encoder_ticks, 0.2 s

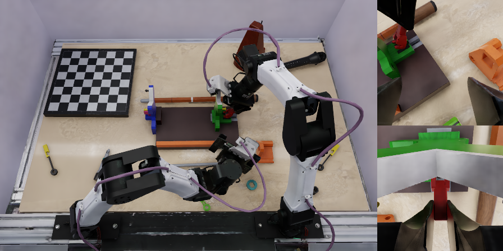R joints 15 114 92 -60 -23 -73, 376 -169 73, 0 41 -91, 100 -1 0, 15. L joints -77 124 63 45 -49 1, 247 -157 65, 88 -43 -18, -47 -85 -23, 86. Camera -165 -13 957, 48 1 -88, 0 -100 -1
2215,3349,3091,1362,1783,1214,15,1177,3457,2762,2562,1493,2064,86

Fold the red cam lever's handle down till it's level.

2199,3345,3077,1372,1751,1200,0,1177,3457,2762,2562,1493,2064,87
